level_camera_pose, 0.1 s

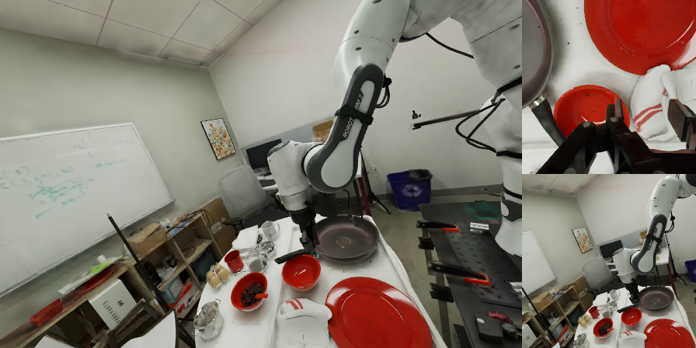R 40 383 455, 3 100 4, -40 4 -92, 48. Camera 625, -8 21 97, 94 35 0
R510596364503600504460504408048

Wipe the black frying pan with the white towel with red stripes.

R501602361502600503462503408048
